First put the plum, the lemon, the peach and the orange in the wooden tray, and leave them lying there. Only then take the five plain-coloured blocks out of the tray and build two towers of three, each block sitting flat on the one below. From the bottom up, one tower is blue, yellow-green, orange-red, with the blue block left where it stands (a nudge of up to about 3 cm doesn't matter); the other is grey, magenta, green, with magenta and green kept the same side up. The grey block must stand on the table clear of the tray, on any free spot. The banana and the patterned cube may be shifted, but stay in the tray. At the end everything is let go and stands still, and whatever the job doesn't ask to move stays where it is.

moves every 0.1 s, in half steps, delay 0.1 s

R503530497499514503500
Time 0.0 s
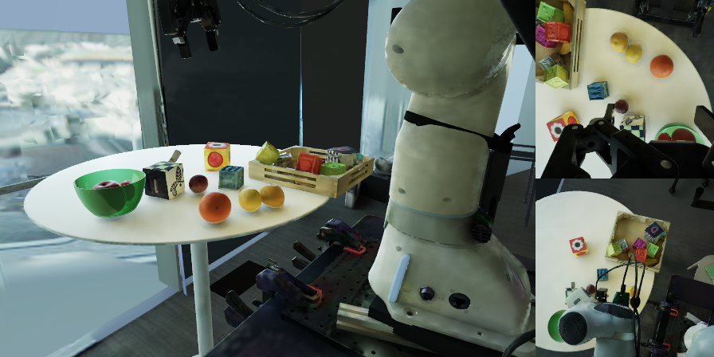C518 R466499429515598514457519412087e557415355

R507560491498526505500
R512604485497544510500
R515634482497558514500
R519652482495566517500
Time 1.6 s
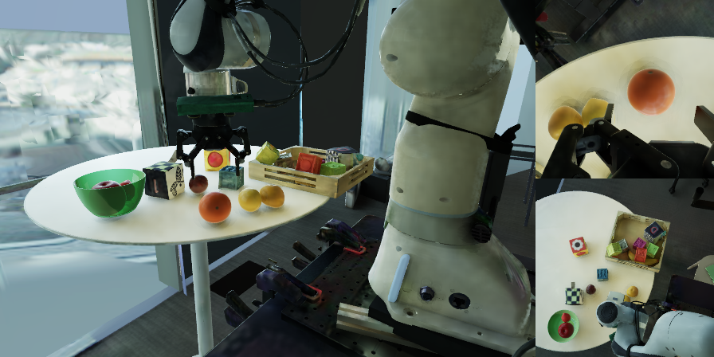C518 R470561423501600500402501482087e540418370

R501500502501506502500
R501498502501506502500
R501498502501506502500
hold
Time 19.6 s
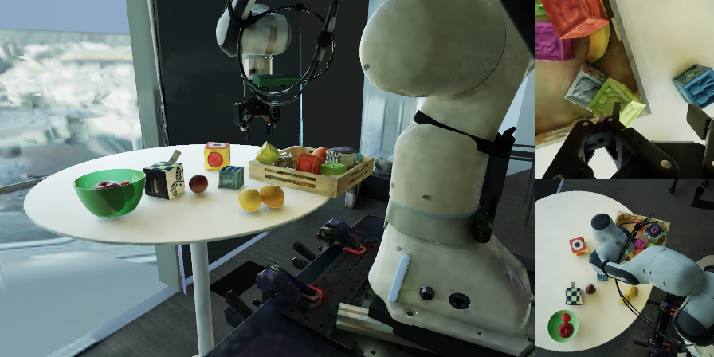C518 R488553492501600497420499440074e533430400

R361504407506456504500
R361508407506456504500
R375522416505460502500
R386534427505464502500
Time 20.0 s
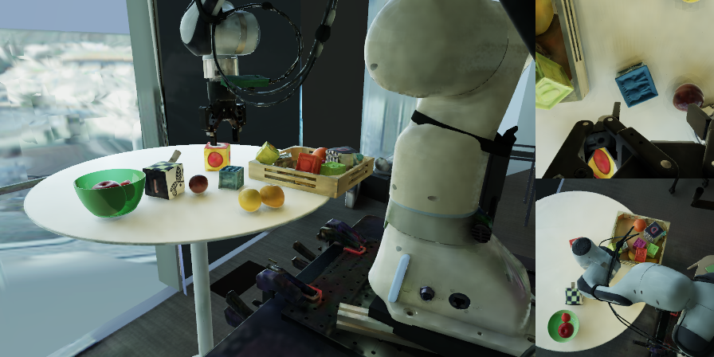C518 R466554477501600497434498425074e529430396

R414552451506470504500
R436568472506474504500
R462572490504478505500
R479570501503482503500
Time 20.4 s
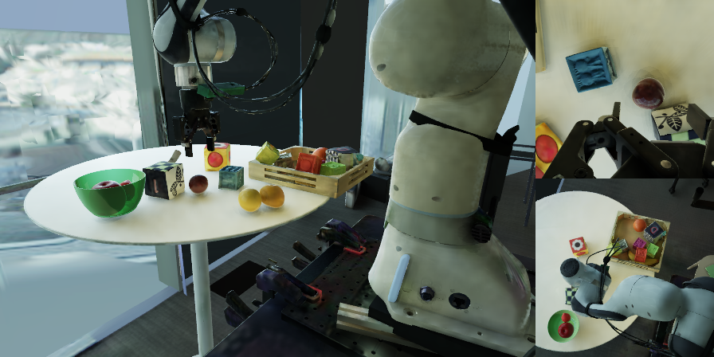C518 R453559467502600498446499416074e524431395

R486548507503488503500
R486526509504492505500
R486510509504496505500
R487502511504496505500
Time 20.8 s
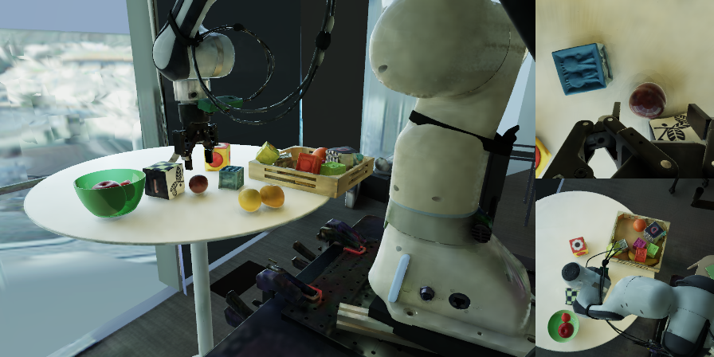C518 R453566466502600498450499413074e521434398

R486502509504496505500
R486502509504496505500
R489504506
R493504505
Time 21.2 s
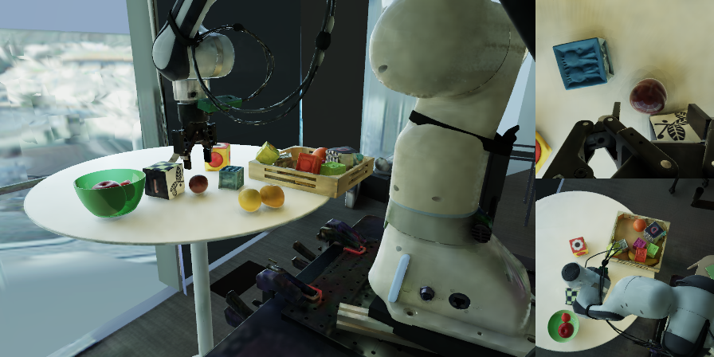C518 R451566467501600499452500413074e521434398

R499506503
R501504502
hold
hold
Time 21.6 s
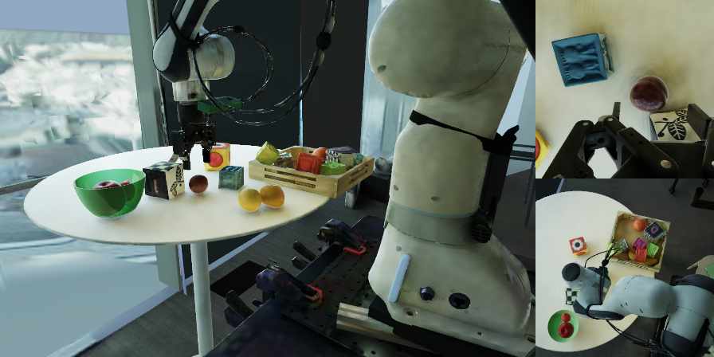C518 R451567467500600500452500412074e521435399

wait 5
R500520500
R500540500
R500538500
R502546499
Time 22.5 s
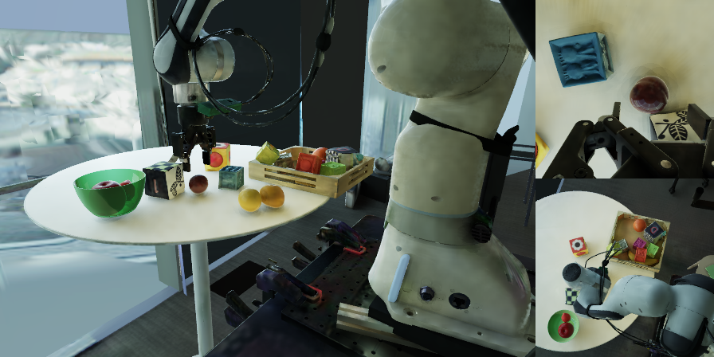C518 R451569467500600500452500412074e521435400

R502546499
R501542502
R501530502
R501526504
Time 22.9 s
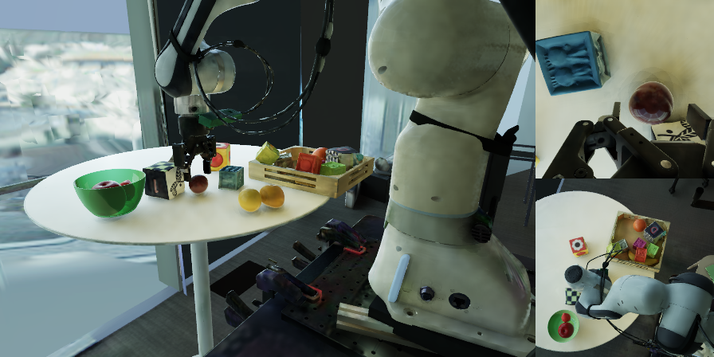C518 R451575467500600499453499412074e519438402

R501522504
R501522504
R501522504
R502524506
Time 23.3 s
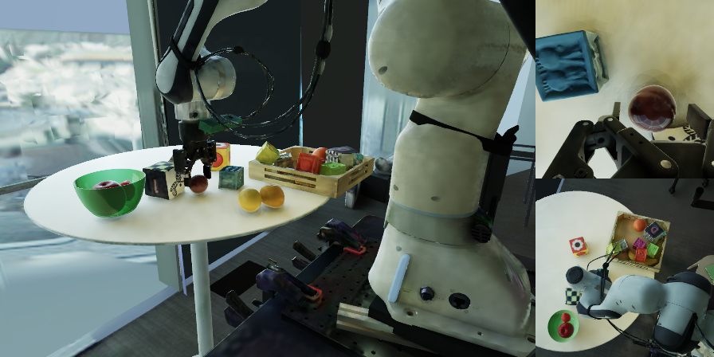C518 R451578466500600499453499412074e518440403

R502524506
R500520506
R500514506
R501508508
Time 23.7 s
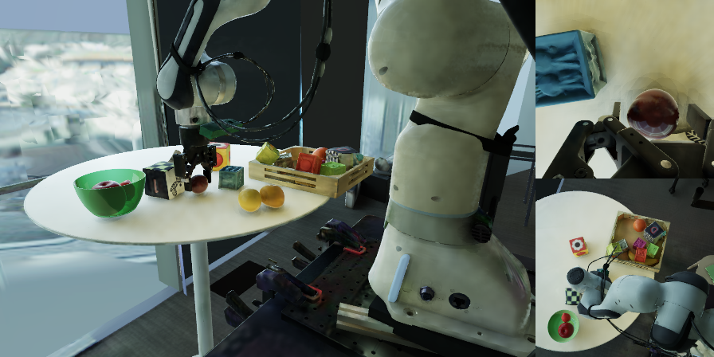C518 R451581466500600499453499412074e517441404

R501504508
R503502508
R502502506
hold
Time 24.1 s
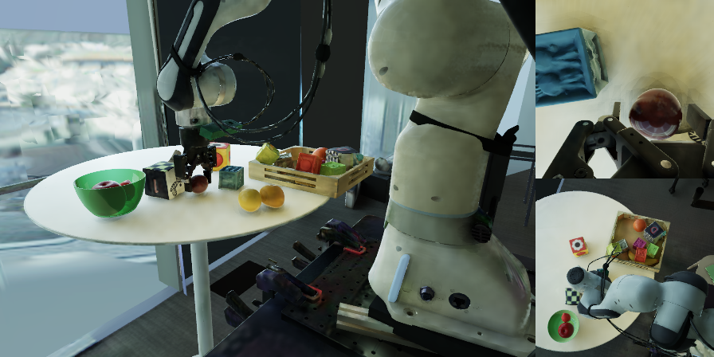C518 R451582467500600499453499412074e517442404

hold
hold
hold
hold
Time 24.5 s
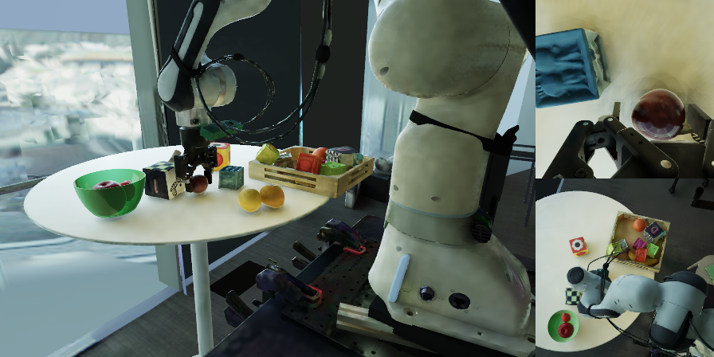C518 R451582467500600499452499412074e516442404

hold
hold
hold
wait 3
R502498499500500500460
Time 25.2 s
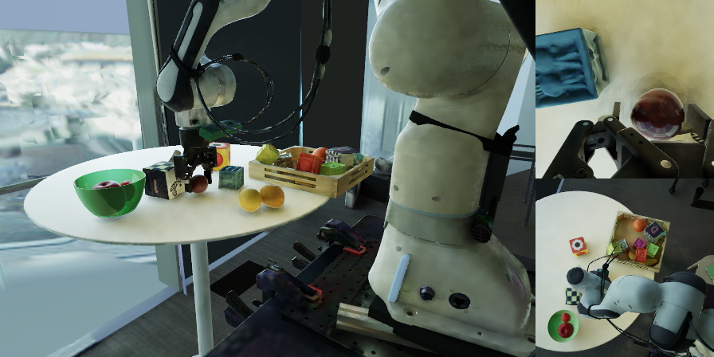C518 R451582467500600500452500412074e516442404

R502498499500500500460
R500498500500500500460
R502498499500500500460
R501498497500500500460
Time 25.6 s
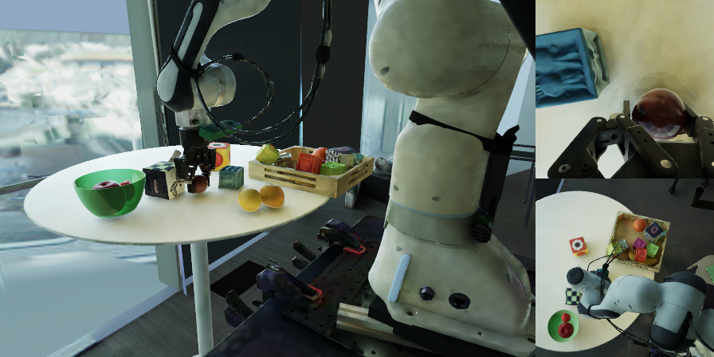C518 R451582467500600500452500412055e516442404

R501498497500500500460
R501498497500500500460
R501498497
R499500498
R501500497
R499498498
R503470501
R505440502
R520400514500504500490
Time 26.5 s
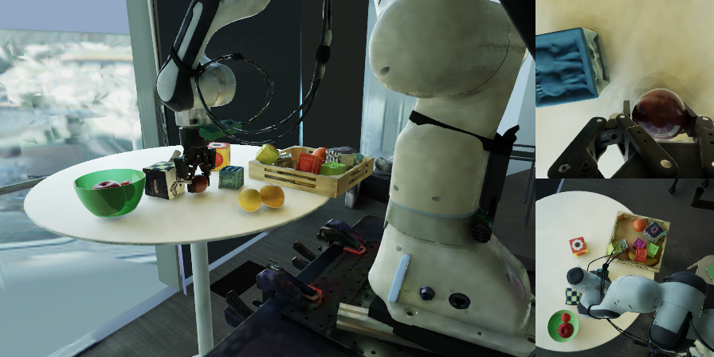C518 R451581468500600500452500412055e517441404

R536368523497508499490
R569362547497518499490
R594370563496526500490
R613402580494532500490
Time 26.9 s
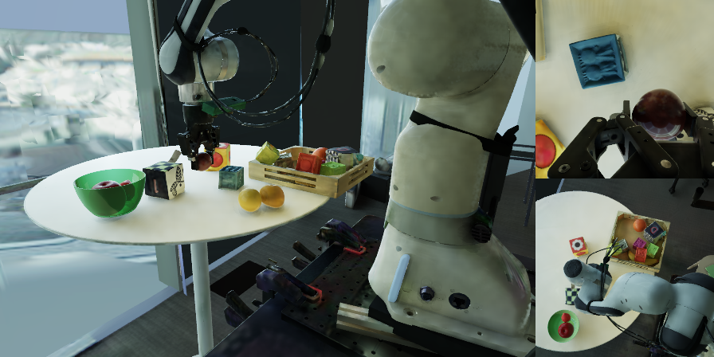C518 R455565474501600502448502415055e522435400

R622432587494536502490
R622454593492536503490
R618466595492536503490
R613468597493536505490
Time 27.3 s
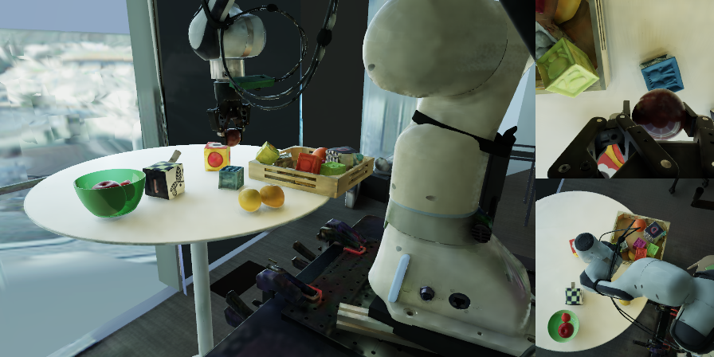C518 R475553489502600503433503426055e530431399

R607466599493536505490
R604468602493534505490
R604474607493534505490
R600502608493536505490
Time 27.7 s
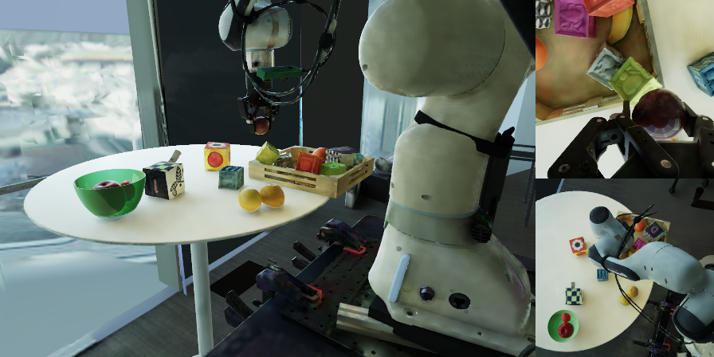C518 R495547505502600503421503439055e535431403

R596530609494536507490
R571570589494532507490
R547600568493528505490
R514606544493518505490
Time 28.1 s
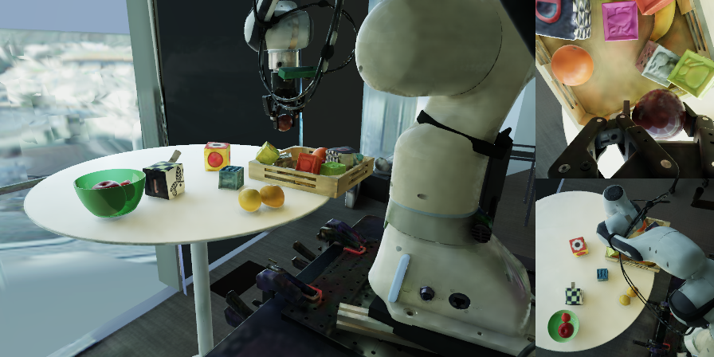C518 R513549519502600502411503454055e538436410

R493600533496510506490
R483582523498504507490
R484564519500504506490
R484538514500502506490
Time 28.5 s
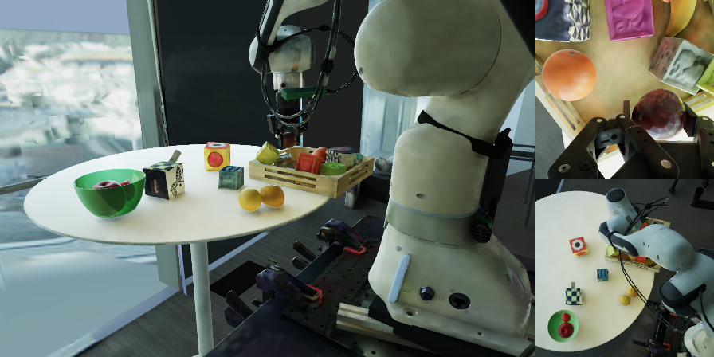C518 R515564522503600499409502459055e536444418

R483520513500502506490
R483508511500502506490
R483504511500502506490
R484504508500502506490
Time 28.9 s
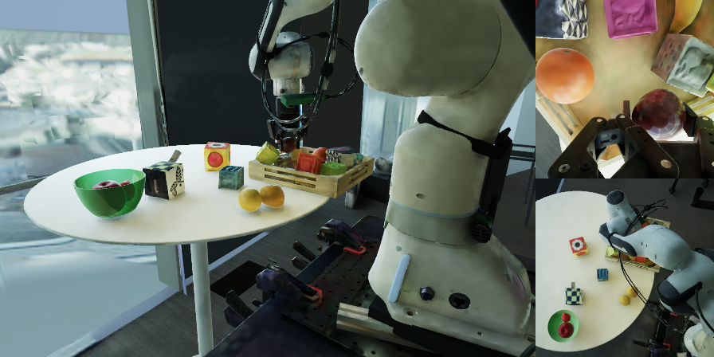C518 R515567523503600500409503459055e536446419

R483506506498502507490
R487506505500500506490
R491506503
R495504504
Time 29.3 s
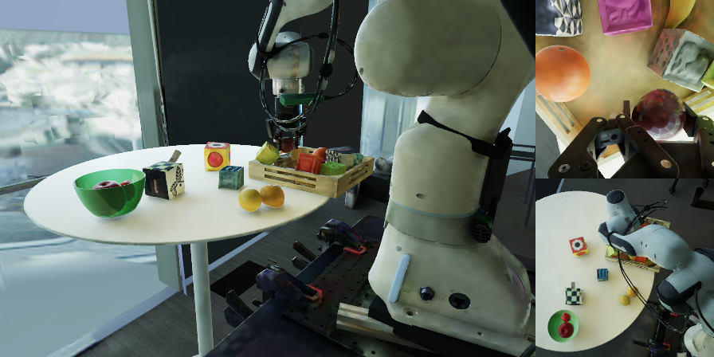C518 R514567523501600500408501461055e536446420

hold
hold
hold
hold
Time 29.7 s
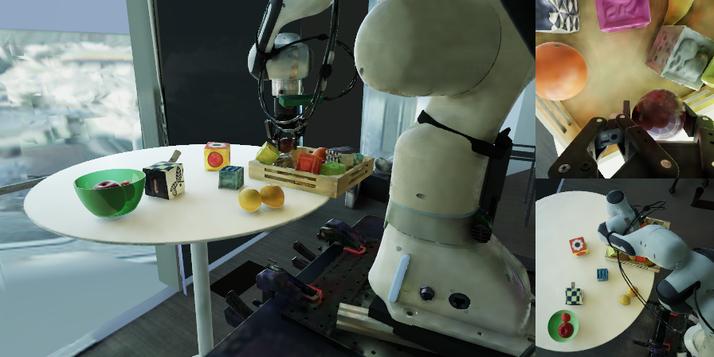C518 R513568524500600500408500460055e535447420

hold
hold
hold
hold
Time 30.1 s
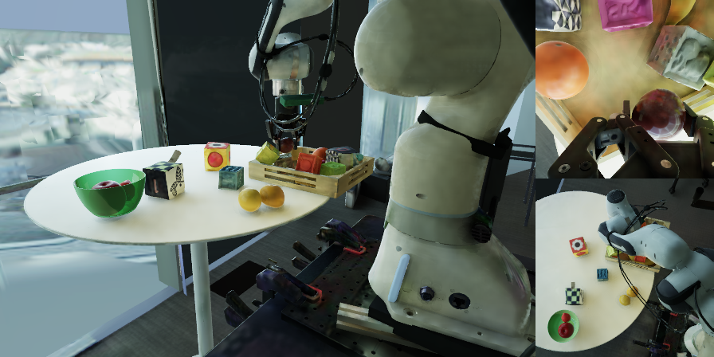C518 R513568524500600500408500460055e536447420

hold
R499520498
R501536497
R501548497
R501542497
R501538497
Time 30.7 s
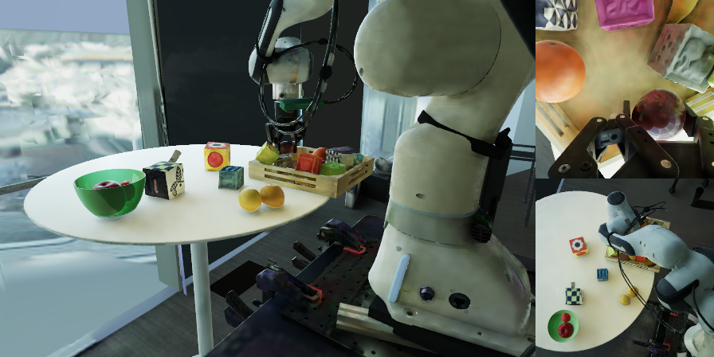C518 R513571524500600500408500460055e535448421

R502530499
R500524500
R501522502
R501522502
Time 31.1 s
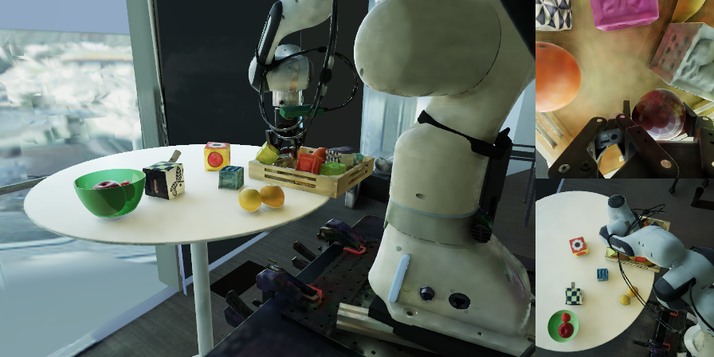C518 R513576524500600500408500460055e535450423

R501522502
R501522502
R501520502
R499514503
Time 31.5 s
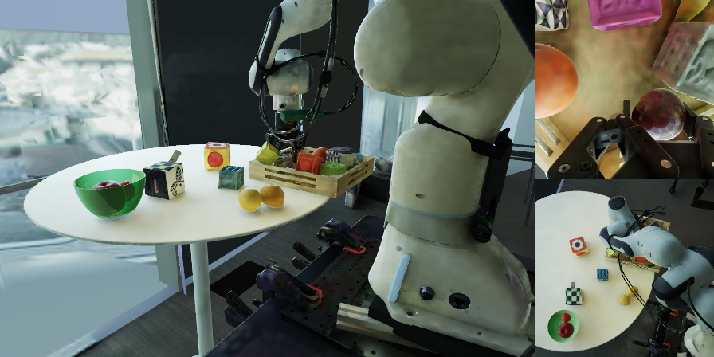C518 R513579524500600500408500460055e535452424

R499508503
R499504503
hold
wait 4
R501502502498500501514
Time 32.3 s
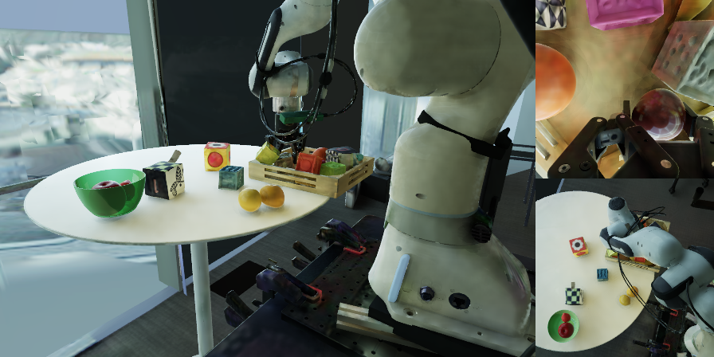C518 R513580524500600500408500460055e535453424

R501500502498500501506
R501500502498500501506
hold
R500500496
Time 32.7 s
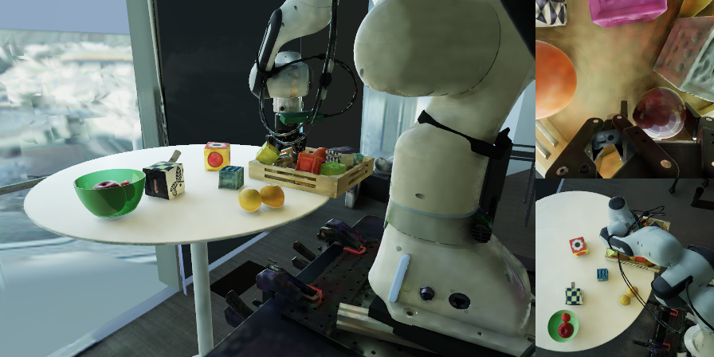C518 R513580524499600500408500460060e535453424

R500500494
R500498494
R500498496
hold
hold
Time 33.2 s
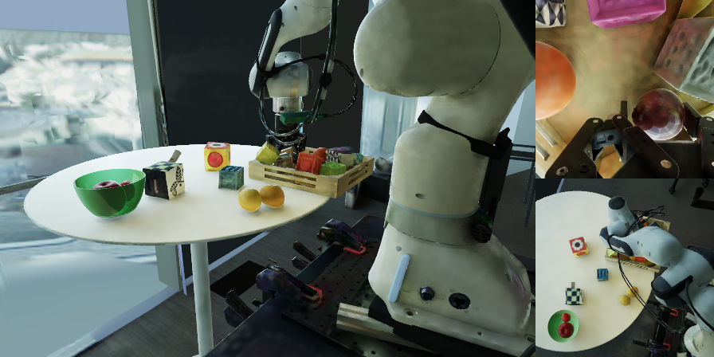C518 R513580524499600499408499460060e535453425

hold
R500468500499490498500
R500438500500482500500
R502392499502468499500
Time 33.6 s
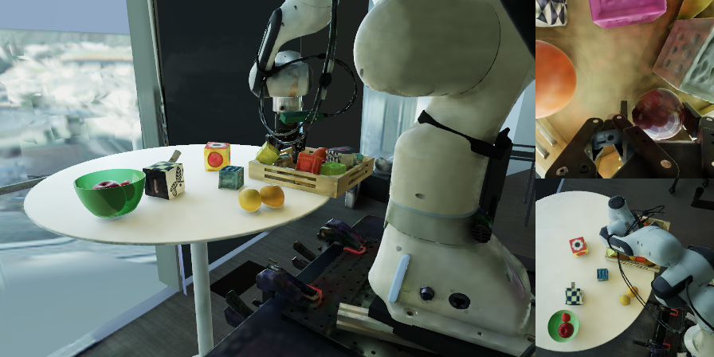C518 R513579524499600499409499458060e535452424

R504356494502460499500
R502338470501452497500
R498334448500448496500
R485392397502446495500
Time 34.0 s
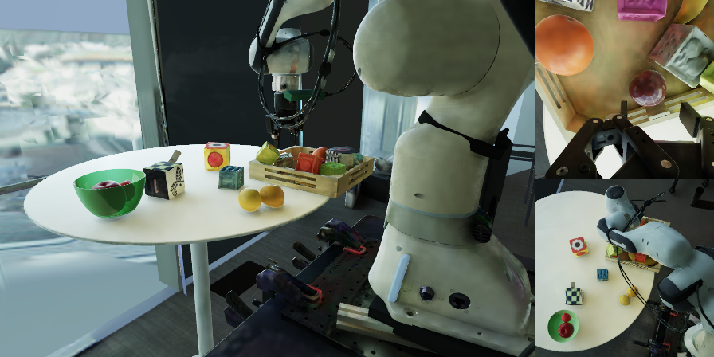C518 R511561525498600499420497441060e537445419

R476450353502444495500
R471504319502442493500
R470530309504442494500
R469536307507442495500
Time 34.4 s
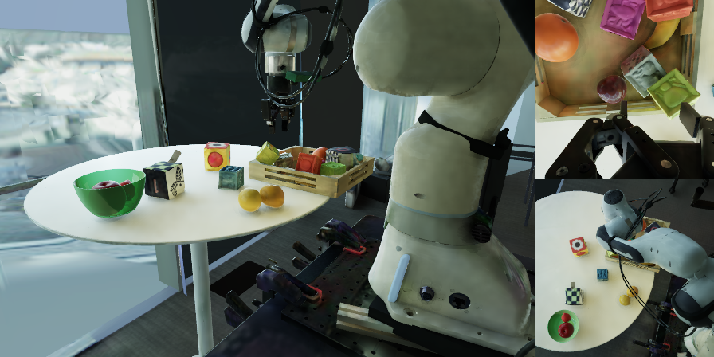C518 R505552508498600497439496421060e539434408

R472532310507444495500
R474526314509444497500
R475522317510444498500
R476520319510442498500
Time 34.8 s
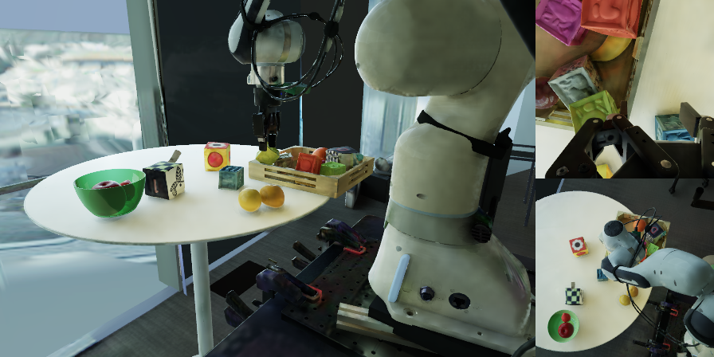C518 R497559482499600495464495407060e540426396

R476520321510442498500
R478516337510448498500
R483514355511452500500
R489510383511460500500
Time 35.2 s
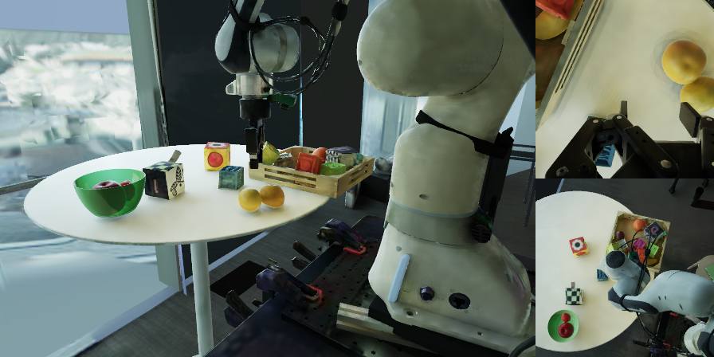C518 R490563456500600495491495400060e540421386

R494506404509466501500
R499502428509474501500
R498500443509478501500
R502496465510486503500
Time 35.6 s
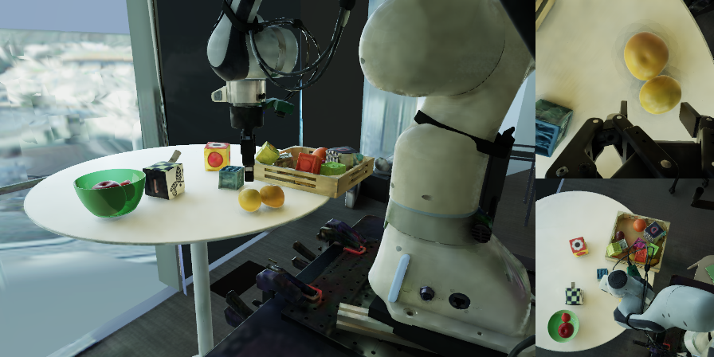C518 R487566442501600496508496400060e540419380

R506494481510492503500
R508492493510496503500
R508492497507496502500
R508492499507498502500
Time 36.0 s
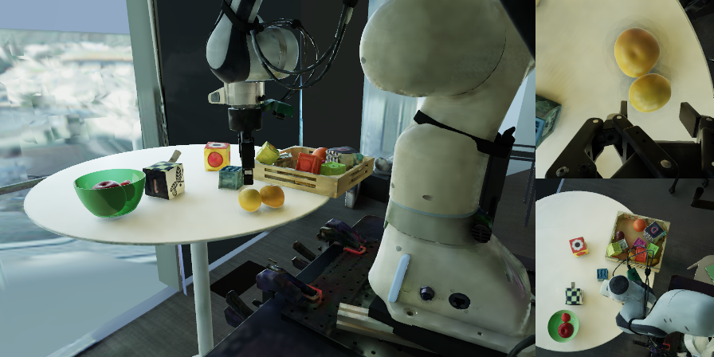C518 R487566438501600496512496401060e541419378

R506492500507498502500
R508494499507498502500
R506494498
R506496498
